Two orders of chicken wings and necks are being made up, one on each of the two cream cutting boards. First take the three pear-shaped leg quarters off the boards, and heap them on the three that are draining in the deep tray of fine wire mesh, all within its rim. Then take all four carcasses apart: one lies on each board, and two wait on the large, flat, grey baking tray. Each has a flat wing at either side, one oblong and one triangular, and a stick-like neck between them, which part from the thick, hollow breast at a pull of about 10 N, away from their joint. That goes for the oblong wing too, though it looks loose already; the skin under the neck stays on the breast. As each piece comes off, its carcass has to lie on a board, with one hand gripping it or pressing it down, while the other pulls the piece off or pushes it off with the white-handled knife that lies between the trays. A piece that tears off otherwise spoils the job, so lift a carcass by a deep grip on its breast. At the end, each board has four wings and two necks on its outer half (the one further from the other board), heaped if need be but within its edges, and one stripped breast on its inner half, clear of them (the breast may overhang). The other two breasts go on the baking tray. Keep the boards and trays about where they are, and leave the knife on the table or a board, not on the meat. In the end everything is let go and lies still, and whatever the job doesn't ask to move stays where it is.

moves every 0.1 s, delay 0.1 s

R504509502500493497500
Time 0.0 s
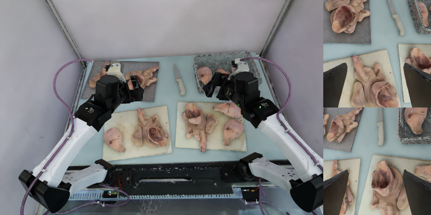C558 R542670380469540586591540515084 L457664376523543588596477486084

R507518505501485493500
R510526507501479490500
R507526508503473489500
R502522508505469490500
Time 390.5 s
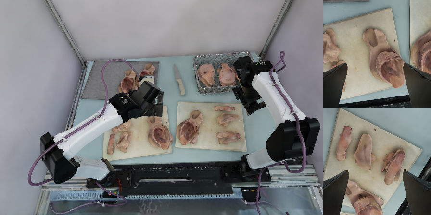C558 R578691366540591514532500405083 L472684365509573568599500486084

hold
hold
hold
hold
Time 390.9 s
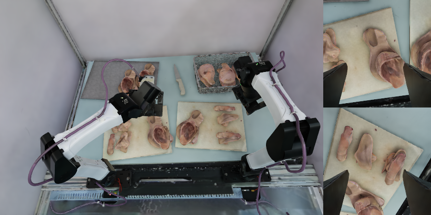C558 R578691366540590514532501405083 L472684365509573568599500486084

hold
hold
hold
hold
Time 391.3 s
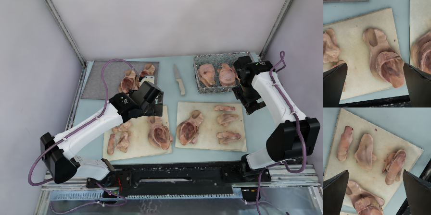C558 R578691366540590515532501405083 L472684365509573568599500486084

hold
hold
hold
hold
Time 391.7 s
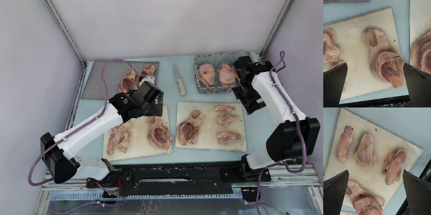C558 R578691366540590515532501405083 L472684365509573568599500486084

hold
hold
hold
hold
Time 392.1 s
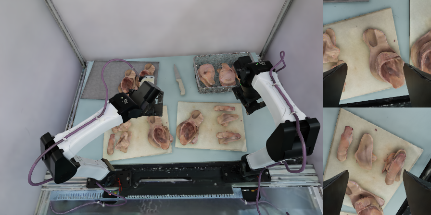C558 R578691366540590515532501405083 L472684365509573568599500486084

done
